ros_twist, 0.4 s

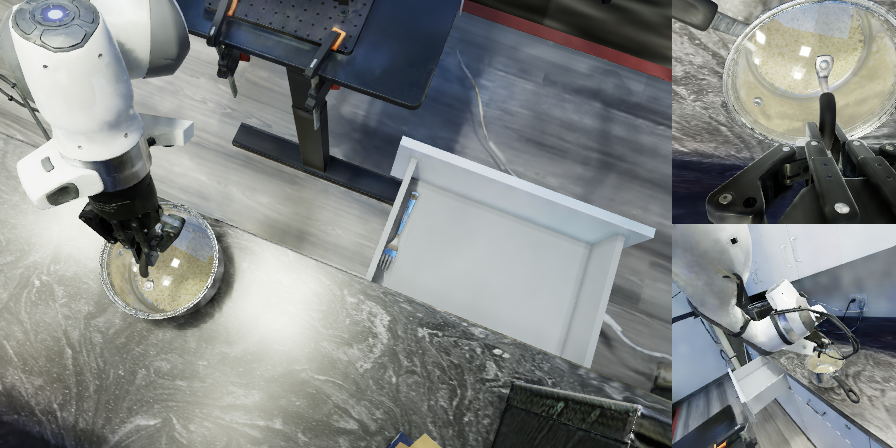R 624 7 147, 42 8 -90, -17 99 1, 13. Camera 653 296 823, -23 -8 -97, -34 94 0

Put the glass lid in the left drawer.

twist: {linear: {x: -0.003, y: -0.001, z: 0.056}, angular: {x: 0.00, y: 0.00, z: 0.01}}
gripper: {position: 0.000}
